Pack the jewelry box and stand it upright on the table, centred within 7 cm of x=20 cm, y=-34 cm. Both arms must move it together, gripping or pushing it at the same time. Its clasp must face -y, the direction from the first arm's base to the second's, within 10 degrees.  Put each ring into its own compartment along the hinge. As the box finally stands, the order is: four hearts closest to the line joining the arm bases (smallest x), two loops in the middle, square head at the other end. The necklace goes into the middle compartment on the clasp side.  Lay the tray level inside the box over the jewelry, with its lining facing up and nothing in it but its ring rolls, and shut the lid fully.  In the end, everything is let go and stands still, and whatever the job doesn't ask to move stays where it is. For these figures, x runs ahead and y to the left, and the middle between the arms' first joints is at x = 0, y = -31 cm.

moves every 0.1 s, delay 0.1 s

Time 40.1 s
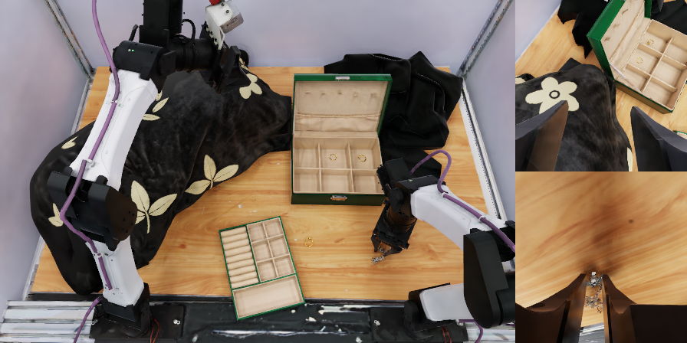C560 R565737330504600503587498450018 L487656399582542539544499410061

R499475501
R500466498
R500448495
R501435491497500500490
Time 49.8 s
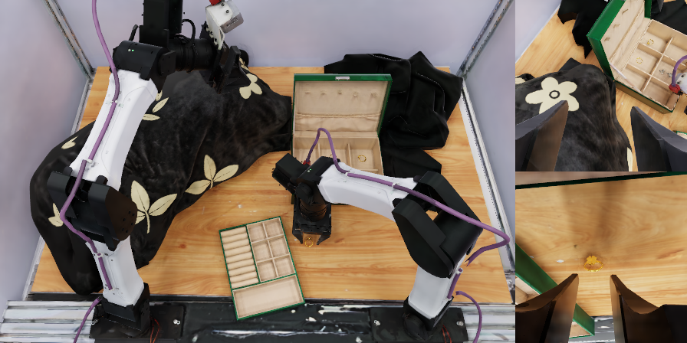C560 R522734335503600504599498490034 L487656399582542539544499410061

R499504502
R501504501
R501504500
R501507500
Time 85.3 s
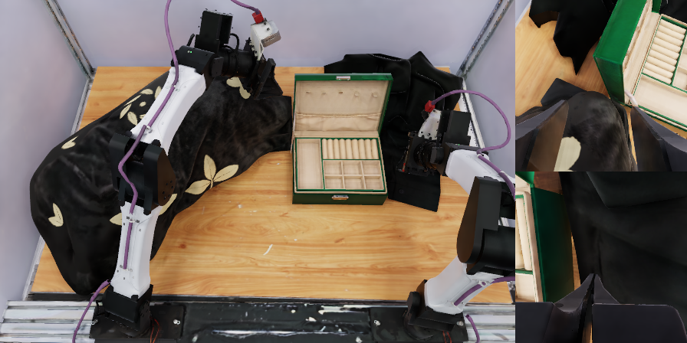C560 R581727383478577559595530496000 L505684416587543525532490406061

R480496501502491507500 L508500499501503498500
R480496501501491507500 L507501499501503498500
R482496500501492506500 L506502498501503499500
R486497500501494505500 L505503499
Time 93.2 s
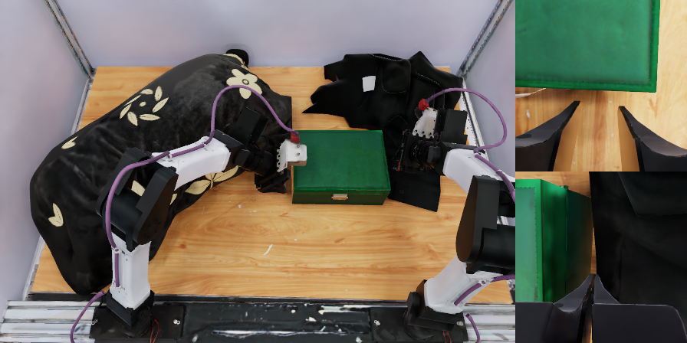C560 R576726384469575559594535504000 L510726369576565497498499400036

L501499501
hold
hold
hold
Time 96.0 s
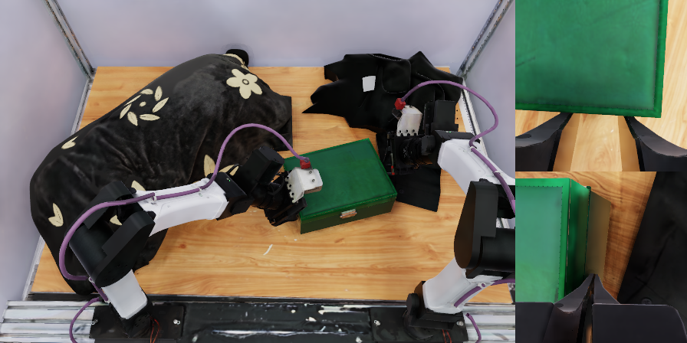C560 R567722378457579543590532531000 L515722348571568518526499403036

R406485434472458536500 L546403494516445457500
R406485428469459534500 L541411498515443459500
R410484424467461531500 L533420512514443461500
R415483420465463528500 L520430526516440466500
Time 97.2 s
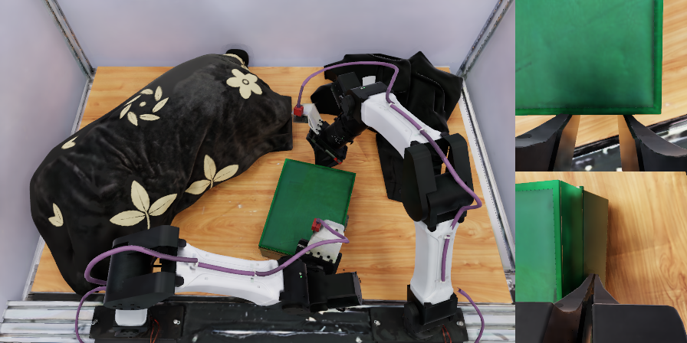C560 R525721376440579488525533591000 L524723315523570568594500467036

R460479398453479501500 L471459546534468504500
R469482399452482498500 L468463547534473506500
R477484401452485496500 L468466549534478508500
R488487405452490494500 L469469551533484509500
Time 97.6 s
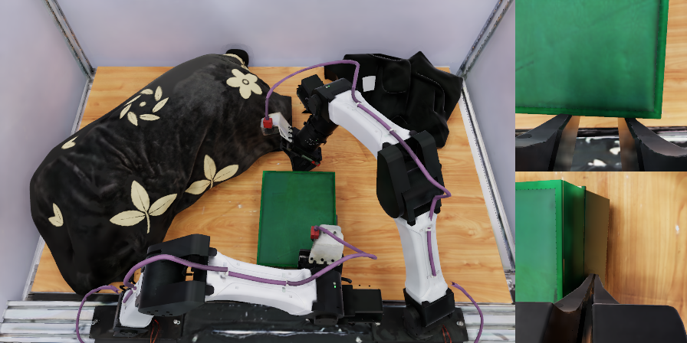C560 R512721371444579473502533594000 L523723312504570571600501493036

R495488407453494493500 L471470552533489510500
R505493410453498490500 L472474551531493510500
R511497411453500488500 L472478551530495511500
R511503425459501490500 L476483544526497509500
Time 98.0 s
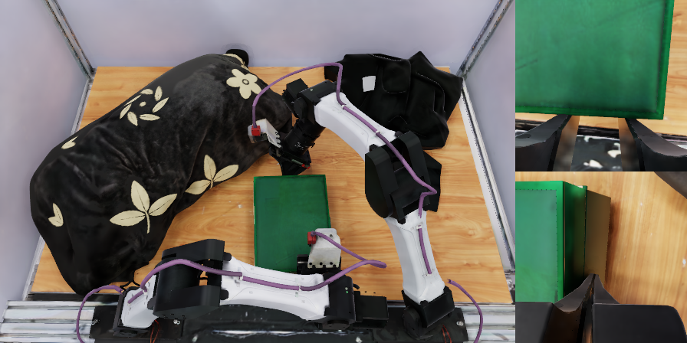C560 R507722369445578468492533594000 L522725311497569572600502502037

R509509437466500492500 L480488536521497508500
R503510455476499496500 L486493524516498505500
R498510474485499500500 L493498513511499502500
R494508490491499503500 L497501500508500501500
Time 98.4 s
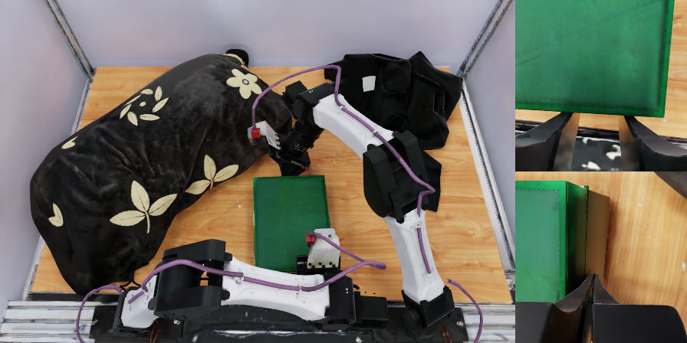C560 R506724370446578468491533594000 L522725312497569573600501504037

R491507507496499505500 L501503487505501499500
R491501514498499504500 L501495481505501499500
R493497519500499503500 L500485476505501500500
R498483513502498501500 L498466478506500501500
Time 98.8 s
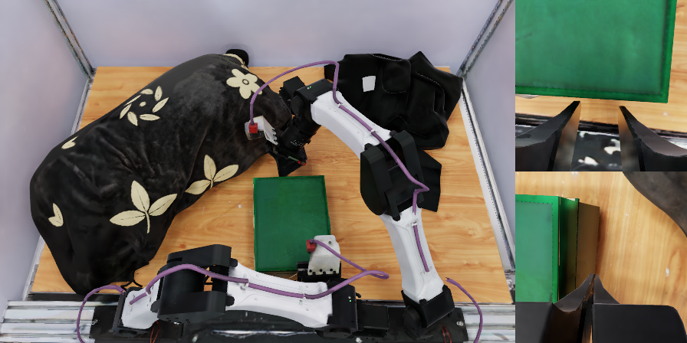C560 R503723374443577470490529595000 L524727307498569572600499504037

R503472510505499500500 L493454484506499502500
R507468504507499499530 L488450493507499504500
R509469501508500497530 L484451499507499506500
R510478497505499497525 L482466504507499507500
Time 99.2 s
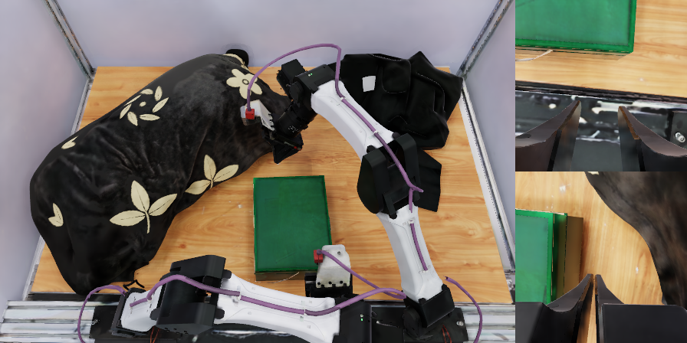C560 R501714380441577477488520597016 L527715300501570572600495504037

R507482496503499498500 L483478506507499507500
R505489496 L484490507507500507500
R505497494 L487493506507501505500
R505499494 L491494506507501504500
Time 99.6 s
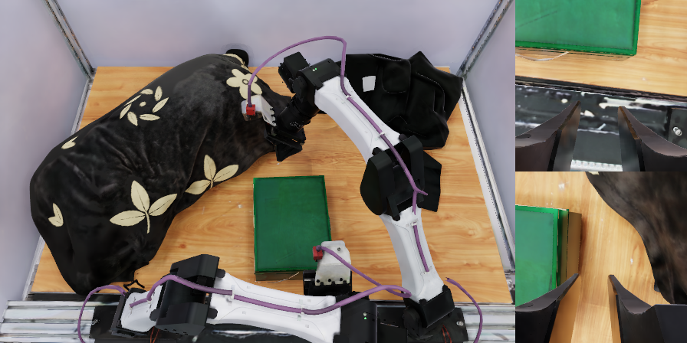C560 R502709380442579481489516598029 L525710299498570572600498506037

R504500494 L492494506507501503500
R504500495 L493494506507501503500
R503499496 L496495507506502502500
R502499497 L498496507505501501500
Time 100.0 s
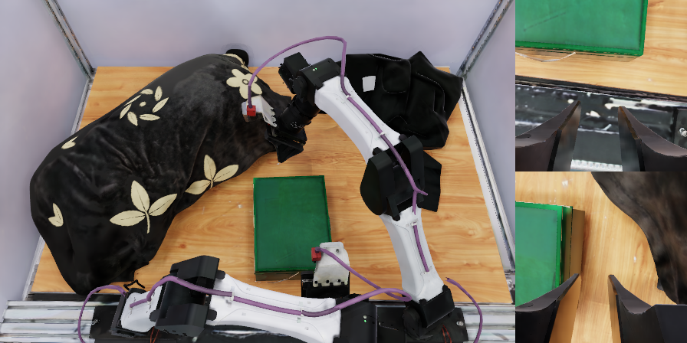C560 R503709379443579479488517598029 L523709299496568573600500505037

L499498505504501500500
L499499503
L499500502
hold
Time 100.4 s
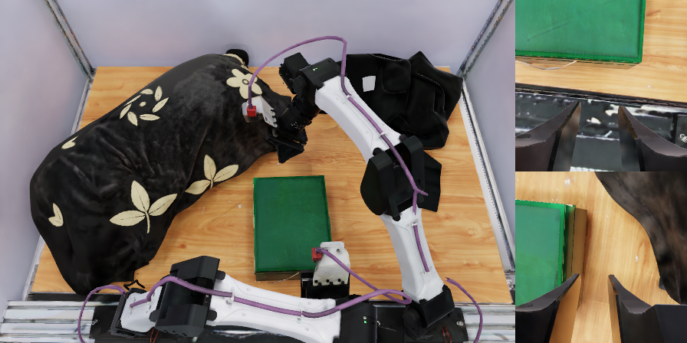C560 R503709379443579479488517598029 L523708301496565576600500505037

hold
R500502500
R500502500
hold
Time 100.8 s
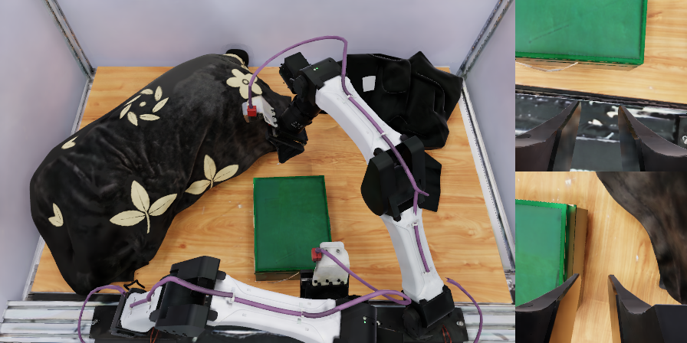C560 R503709379443579479488517598029 L523709301496564576600501504037

hold
hold
hold
hold
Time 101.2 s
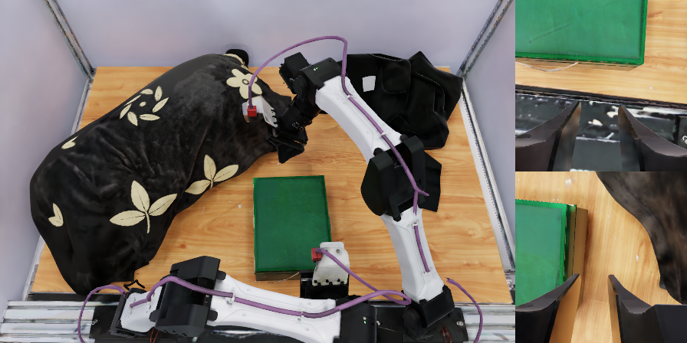C560 R503709379443579479488517598029 L523709301496564576600501504037

hold
hold
hold
hold
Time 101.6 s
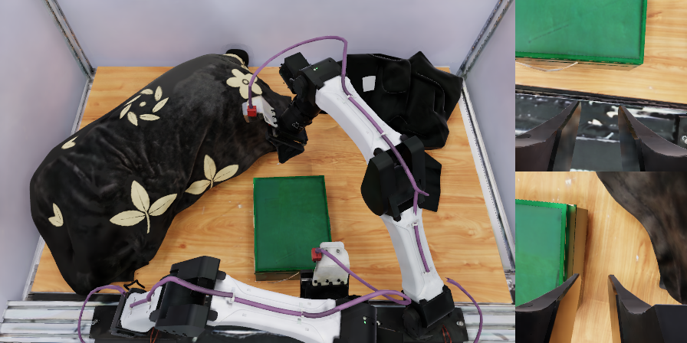C560 R503709379443579479488517598029 L523709301496565576600501504037

hold
hold
hold
hold
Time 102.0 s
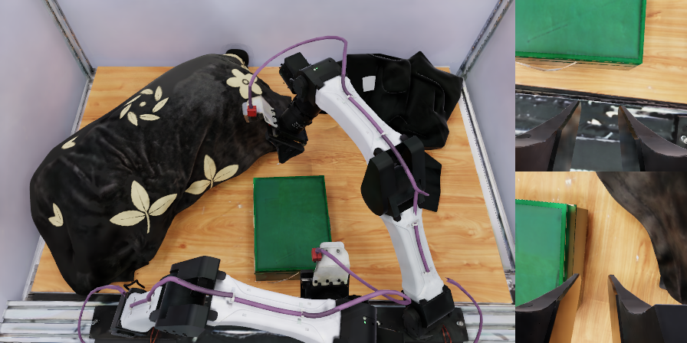C560 R503709379443579479488517598029 L523709301496565576600500504037

done
